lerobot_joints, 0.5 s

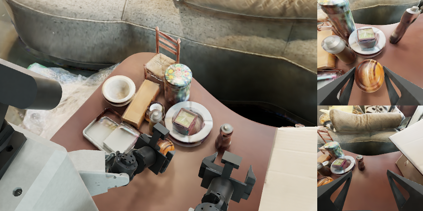R joints 30 -4 -3 126 -4 -27 0, 448 -257 190, 93 -2 -37, -2 -100 2, 89. L joints 8 25 -58 -104 47 25 -48, 469 -50 67, 75 -21 -62, -28 -96 0, 67. Camera 21 -259 1095, 48 24 -85, 42 -91 -2
{"right_j1.pos": 30.4, "right_j2.pos": -4.1, "right_j3.pos": -3.2, "right_j4.pos": 125.9, "right_j5.pos": -4.0, "right_j6.pos": -27.4, "right_j7.pos": -0.3, "right_grip.pos": 99, "left_j1.pos": 8.4, "left_j2.pos": 25.0, "left_j3.pos": -57.6, "left_j4.pos": -103.9, "left_j5.pos": 47.5, "left_j6.pos": 25.2, "left_j7.pos": -47.6, "left_grip.pos": 75}

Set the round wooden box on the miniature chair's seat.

{"right_j1.pos": 30.1, "right_j2.pos": -4.0, "right_j3.pos": -3.0, "right_j4.pos": 125.9, "right_j5.pos": -3.9, "right_j6.pos": -27.6, "right_j7.pos": -0.4, "right_grip.pos": 99, "left_j1.pos": 6.4, "left_j2.pos": 23.7, "left_j3.pos": -53.8, "left_j4.pos": -107.4, "left_j5.pos": 45.0, "left_j6.pos": 28.5, "left_j7.pos": -48.2, "left_grip.pos": 29}
